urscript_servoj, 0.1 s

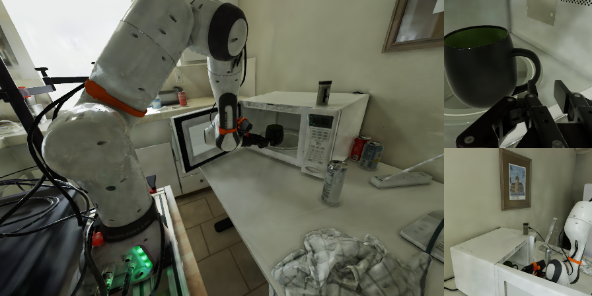R joints 3 42 32 -122 -136 105 -27, 640 251 116, 95 -21 -23, -23 -97 -6, 28. Camera 96 -384 469, 35 84 -42, 90 -42 -9
servoj([0.0561, 0.7343, 0.5551, -2.1248, -2.3747, 1.8241, -0.4691])
rq_move(174)

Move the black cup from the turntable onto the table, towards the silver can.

servoj([0.0788, 0.7585, 0.5346, -2.1063, -2.3892, 1.8062, -0.5258])
rq_move(175)
